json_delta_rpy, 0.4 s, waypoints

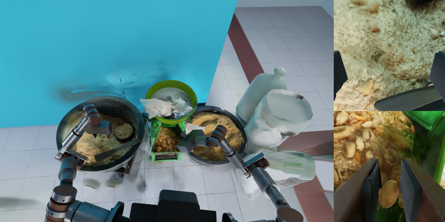R 465 -27 654, 38 50 -78, 78 -62 -1, 17. L 461 452 622, 0 1 -100, 2 -100 -1, 72. Camera -90 40 1741, 57 3 -82, 9 -100 3

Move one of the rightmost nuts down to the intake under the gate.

{"right": {"position": {"x": -0.2, "y": 2.0, "z": 8.0}, "rotation": {"roll": 3.7, "pitch": -2.3, "yaw": -16.8}, "grip": 0.14}, "left": {"position": {"x": 0.0, "y": 0.0, "z": -0.1}}}
